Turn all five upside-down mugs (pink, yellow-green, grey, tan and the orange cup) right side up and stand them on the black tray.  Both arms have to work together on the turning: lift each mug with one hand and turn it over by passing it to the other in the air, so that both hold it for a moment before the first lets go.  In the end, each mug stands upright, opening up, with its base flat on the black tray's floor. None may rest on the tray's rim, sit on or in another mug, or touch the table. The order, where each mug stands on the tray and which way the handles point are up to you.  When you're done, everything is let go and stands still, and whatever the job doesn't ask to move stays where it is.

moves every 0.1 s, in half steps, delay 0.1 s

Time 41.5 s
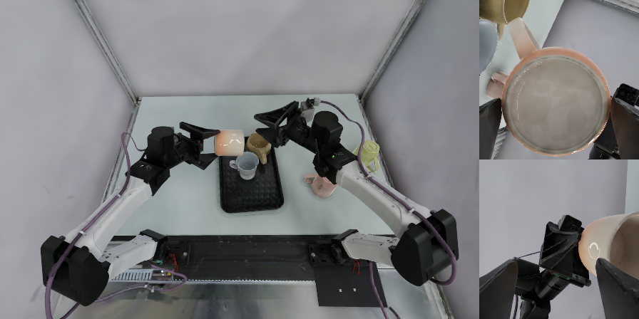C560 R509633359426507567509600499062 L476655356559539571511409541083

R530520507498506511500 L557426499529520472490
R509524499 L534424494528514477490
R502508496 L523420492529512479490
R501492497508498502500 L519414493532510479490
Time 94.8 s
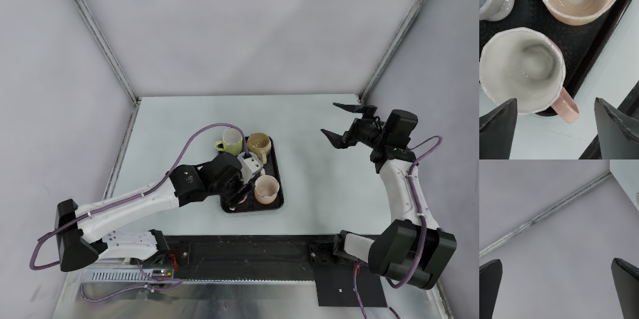C560 R565643370450530581476585453086 L489670317552576539556504417060

L429450453501498494500
L460472471501498494500
L482492488
L495500496
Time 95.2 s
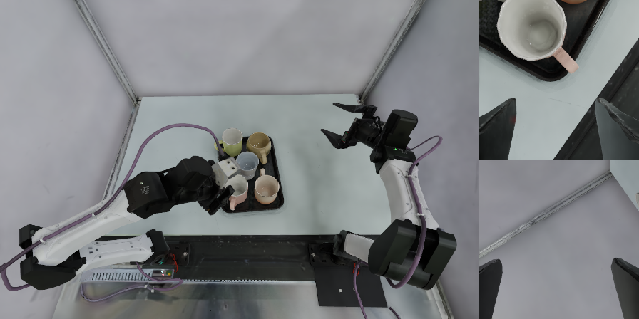C560 R565643370450530581476585453086 L480662312557571541556503417060

L498502497
hold
hold
hold
hold
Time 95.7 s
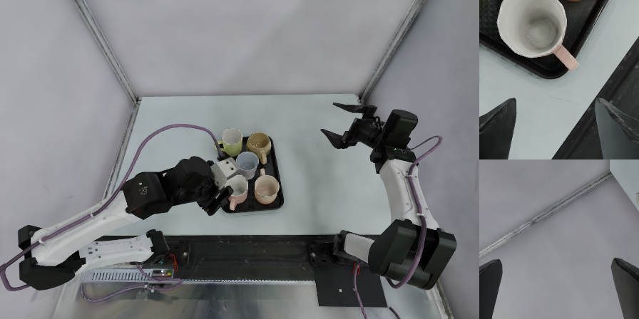C560 R565643370450530581476585453086 L480662311556572541557503418060

hold
hold
hold
hold
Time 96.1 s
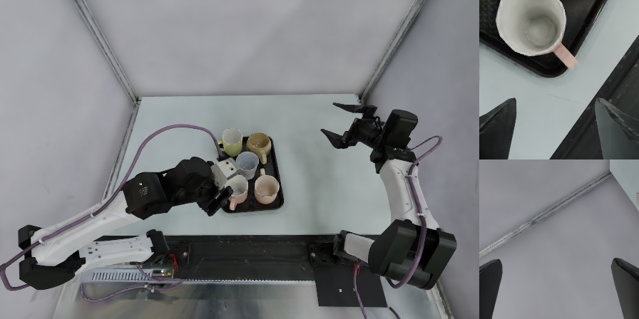C560 R565643370450530581476585453086 L480662311556572541557503418060

hold
hold
hold
hold
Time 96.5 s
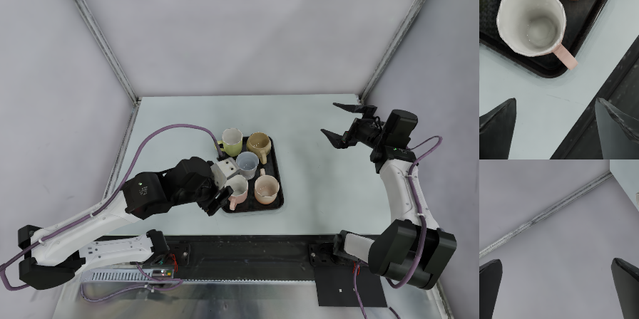C560 R565643370450530581476585453086 L480662311556572541557503418060

done
